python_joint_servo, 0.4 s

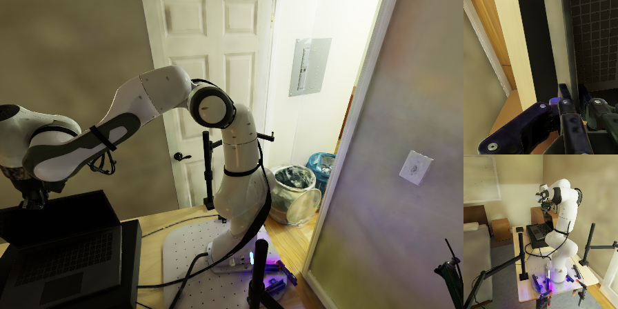R joints 117 12 62 -105 -26 120 16, 639 -99 255, 21 -20 -96, 13 98 -18, 10. Camera 206 543 759, -23 -82 -53, -96 27 0
arm.servo_j([2.050, 0.207, 1.078, -1.826, -0.453, 2.096, 0.274])
arm.gripper.move(0.010)

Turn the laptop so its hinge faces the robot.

arm.servo_j([2.069, 0.147, 1.042, -1.851, -0.425, 2.041, 0.622])
arm.gripper.move(0.000)
